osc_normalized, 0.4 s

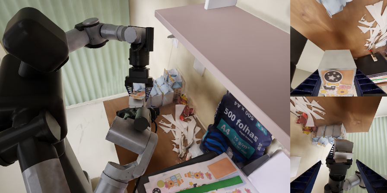R 346 -125 243, 32 74 -59, -94 31 -13, 86. L 380 -13 177, -16 -42 -89, 88 -46 6, 62. Camera 189 -627 816, 24 68 -69, 94 -34 0

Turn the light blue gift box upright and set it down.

[-0.020, 0.020, 0.006, 0.077, 0.069, -0.047, -0.66, 0.018, -0.007, 0.024, -0.016, 0.055, 0.080, -0.17]
